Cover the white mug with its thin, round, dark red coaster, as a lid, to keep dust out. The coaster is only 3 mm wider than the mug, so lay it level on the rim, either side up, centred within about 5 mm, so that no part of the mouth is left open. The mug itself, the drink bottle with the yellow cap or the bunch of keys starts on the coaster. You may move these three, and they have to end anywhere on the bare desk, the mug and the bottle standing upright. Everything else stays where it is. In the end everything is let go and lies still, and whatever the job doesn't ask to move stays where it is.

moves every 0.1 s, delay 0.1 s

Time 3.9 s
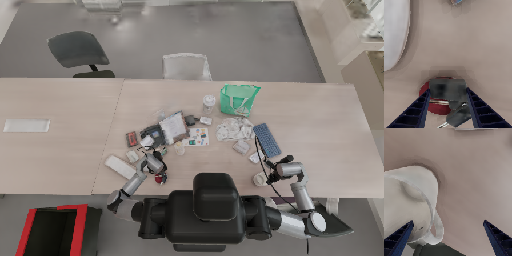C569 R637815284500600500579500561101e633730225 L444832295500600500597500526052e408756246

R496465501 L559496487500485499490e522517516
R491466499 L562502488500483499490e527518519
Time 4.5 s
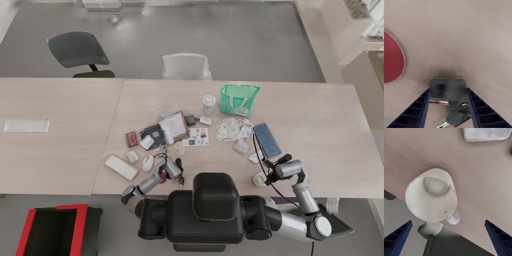C569 R627801282500600500579500561103e635724223 L472834288500600500587500550052e421766252

R483500496e503489502 L502507501e494493510
R494500497 L499502501
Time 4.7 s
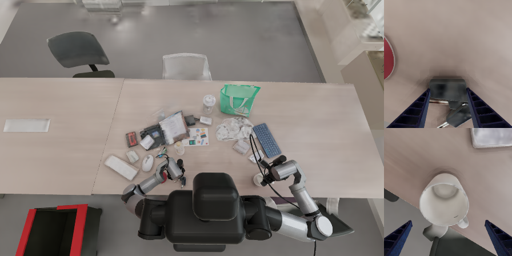C569 R622800282500600501579500561103e635723223 L474836288501600500586499550052e421766253

hold
hold
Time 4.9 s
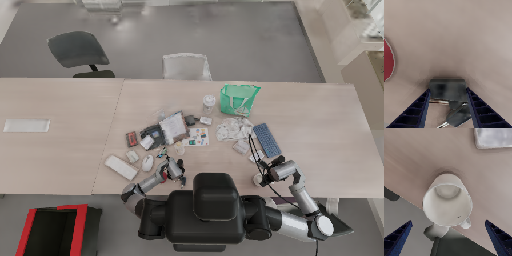C569 R621801281500600500579500561103e635722223 L473837288501600500587500550052e420765254

hold
R500506500 L499500501501500501525
R500513500 L499500501501500501525
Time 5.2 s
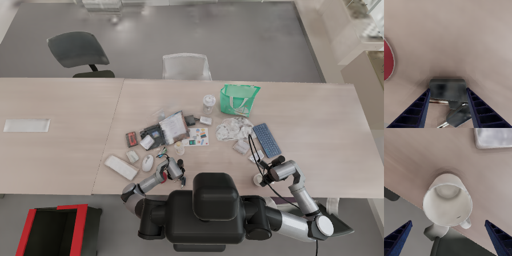C569 R621801281500600500579500561103e635722223 L473837288500600500587500550055e420765254

R501516500 L497489500500500500540
R500516500 L494478500500500500529e486485512
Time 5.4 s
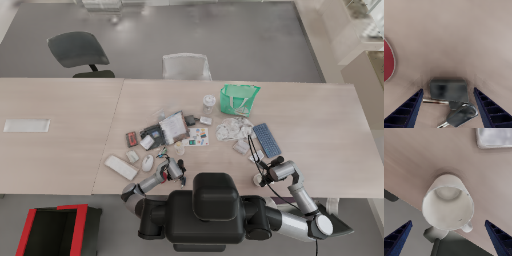C569 R621804281500600500579500561103e635723223 L473836288500600500587500550079e420765255

R500515500 L483476501501502500517e475476511
R500515501 L474479500501505500500
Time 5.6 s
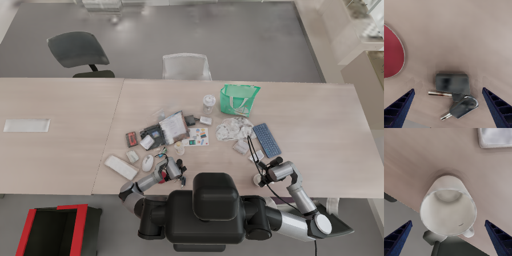C569 R621808281500600500579500561103e635724223 L470830287500600500587500549101e415760256

R500514501 L461487498501508500500
R500514501 L452493497501510500500
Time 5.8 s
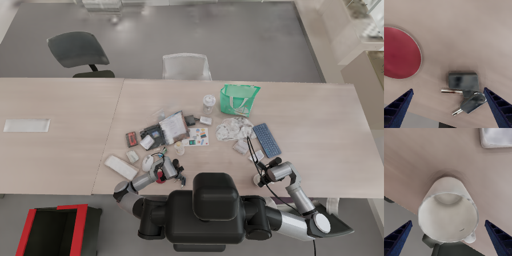C569 R621810281500600500579500561103e634725223 L464828287500600500589500545102e410756256

R500514500 L450502496500508500500e467462481
R500513500 L453508496500507500500e474466481
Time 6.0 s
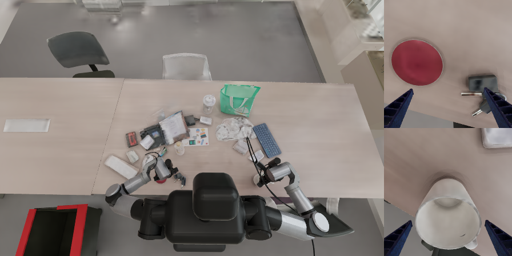C569 R621813281500600500579500561103e634727224 L454827287501600500592499538102e403748252

R501508501500500500467 L467514497500503501500
R501503501500500500467 L482518498
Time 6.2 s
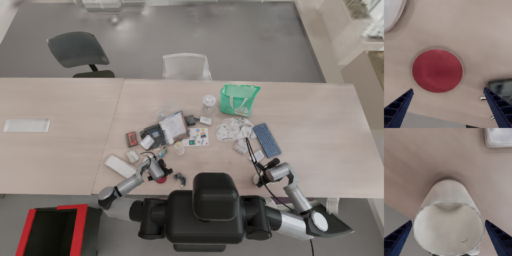C569 R621815281500600500579500561097e634728224 L446829286501600500594499534102e398742248

R501500501500500500480 L493512499
R501500501500500500483 L498504498
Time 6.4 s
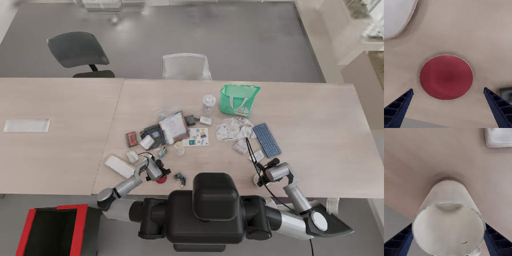C569 R621816281500600500579500561088e634728224 L443832286500600500594500534102e398742247

R501500501500500500483
R500500501500500500483
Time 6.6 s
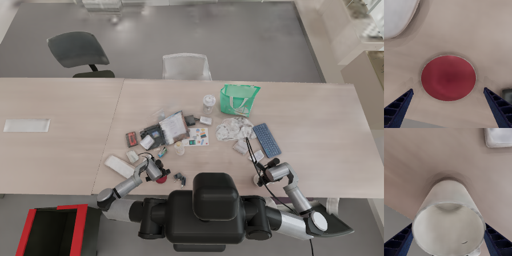C569 R621816281500600500579500561088e634728224 L442832286500600500594500535102e398742247

hold
hold
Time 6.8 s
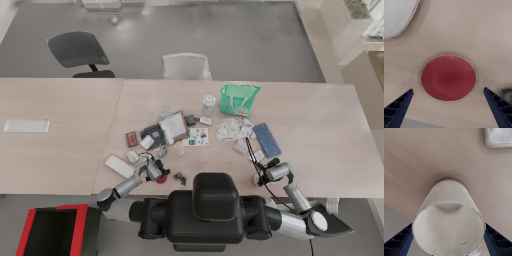C569 R621816281500600500579500561088e634728224 L442832286500600500594500535102e398742247

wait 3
R497490501
R494481502
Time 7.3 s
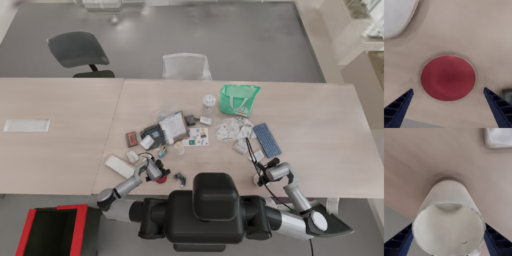C569 R621815281500600500579501561088e634728224 L442832286500600500594500535102e398742246

R481479510
R469482515
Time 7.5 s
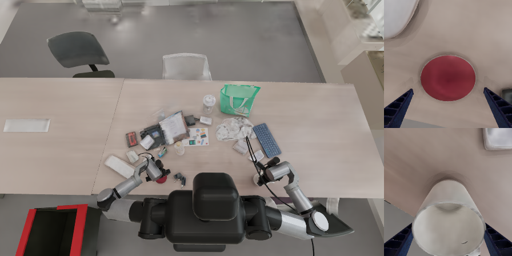C569 R618810282500600499580500560088e634727227 L442832286500600500594500535102e398742246

R452489521501500500490
R443495524
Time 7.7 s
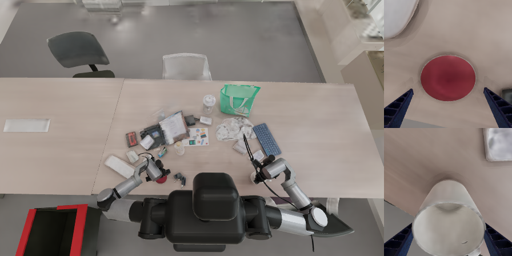C569 R611808285500600499580500559088e634729231 L442832286500600500594500535102e398742246

R437498525501500501490e489522555
R437498524501501501490e483521558
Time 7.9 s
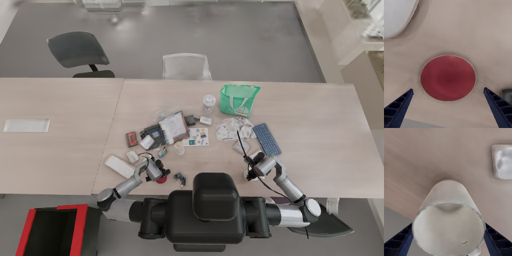C569 R599808290500600500581500558088e632734241 L442832286500600500594500535102e398742246

R438499520500501500490
R436499518500501500490
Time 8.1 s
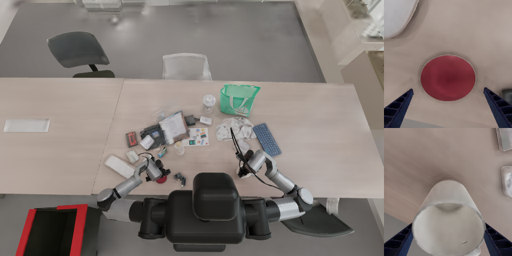C569 R586808294500600500583500556088e628739252 L442832286500600500594500535102e398742246

R436499515500502500490e463518553
R436499512500502500490e460510551
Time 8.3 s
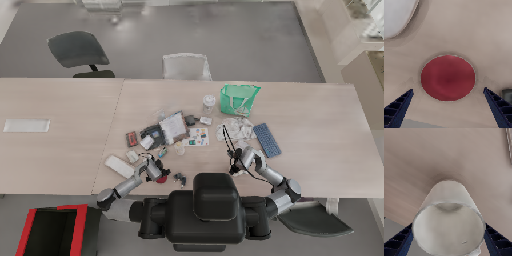C569 R573808298500600500584500555088e620745263 L442832286500600500594500535102e398742246

R437499508500501499490
R436500506501502500490
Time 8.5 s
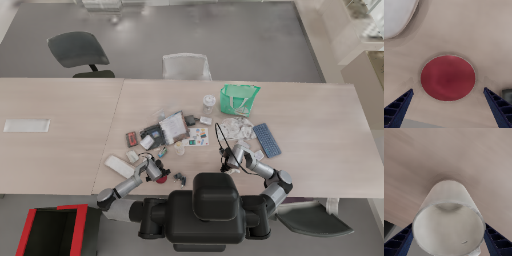C569 R559808300500600500585500553088e612747273 L442832286500600500594500535102e398742246

R436500502500502500490
R437500500500502499490e449497534
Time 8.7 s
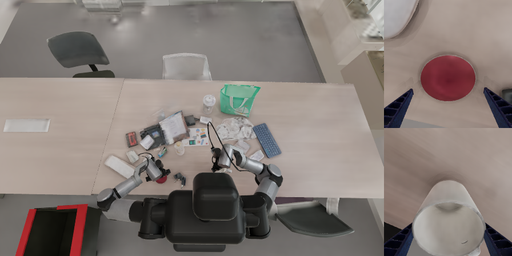C569 R545808300499600500586501551088e601750281 L442832286500600500594500535102e398742246

R439502499
R441505498
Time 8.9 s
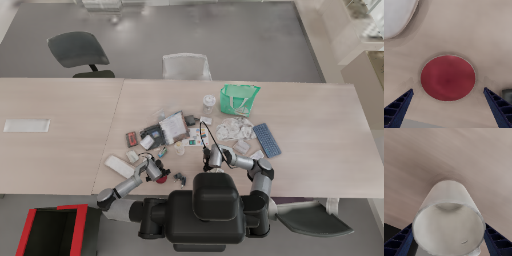C569 R532808300500600500587500550088e590750287 L442832286500600500594500535102e398742246

R458512499
R473518500e480491510
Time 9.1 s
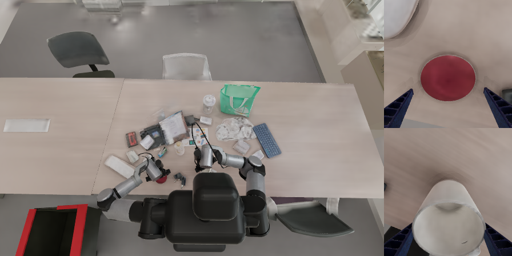C569 R520810300500600500587500550088e580750290 L442832286500600500594500535102e398742246

R489517500e495486511
R498511501
